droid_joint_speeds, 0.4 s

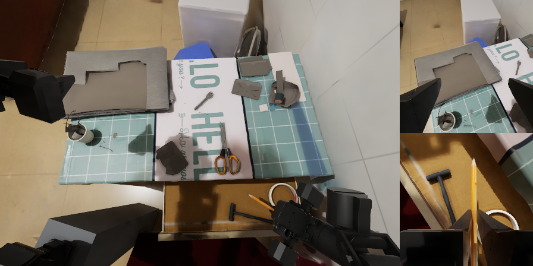R joints 11 86 35 -23 -20 -60, 247 -200 0, 18 39 -90, 96 -29 6, 5. L joints -1 70 73 -44 -1 1, 353 306 272, 75 0 -66, -2 -100 -2, 86. Camera 242 5 519, 30 9 -95, 26 -96 0

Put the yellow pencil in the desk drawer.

[0.00, 0.20, -0.11, 0.32, 0.00, 0.00, 1.00, 0.00, 0.00, 0.00, 0.00, 0.00, 0.00, 0.00]
